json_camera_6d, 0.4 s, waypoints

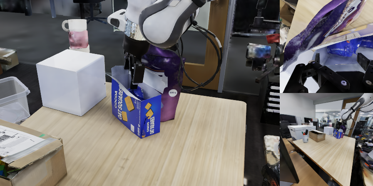R -30 -44 941, -16 73 67, 22 69 -69, 88. Camera 532, 0 -89 -46
{"arm": {"position": [-0.030, -0.044, 0.941], "rotation": [0.962, -0.040, 0.268, 0.222, 0.686, -0.693], "gripper": 0.088}}

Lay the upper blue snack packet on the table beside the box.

{"arm": {"position": [-0.032, -0.041, 0.942], "rotation": [0.962, -0.047, 0.268, 0.226, 0.682, -0.695], "gripper": 0.088}}
